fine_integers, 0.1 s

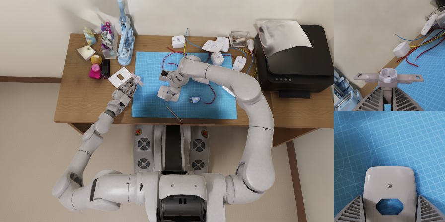R 542 28 23, 6 23 -97, 95 -30 -1, 83. L 589 222 85, 88 -45 -16, -45 -68 -57, 12. Camera -15 55 1252, 34 -1 -94, 1 -100 2
54160,2822,2285,-24006,-17653,-2828,8254,58867,22159,8462,-19851,12001,-19702,1174

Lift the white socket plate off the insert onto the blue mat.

54171,2593,1779,-24025,-17750,-2814,7643,58867,22159,8460,-19848,11997,-19686,0
